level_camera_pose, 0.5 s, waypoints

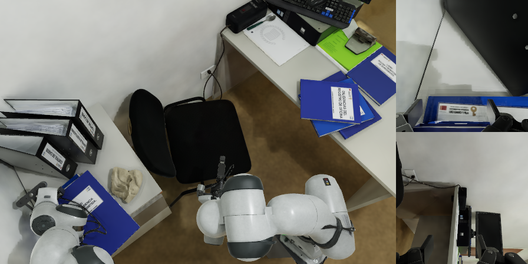R 108 1324 419, 13 1 99, -3 -100 2, 64. L -633 1332 252, -40 82 41, 71 0 70, 89. Camera 1358, 0 92 39, 100 0 0
R527831355513501599497400502064 L342833313460582541571500570089

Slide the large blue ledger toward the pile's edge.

R510830342489500599500400500064 L348836308464585539574500568089
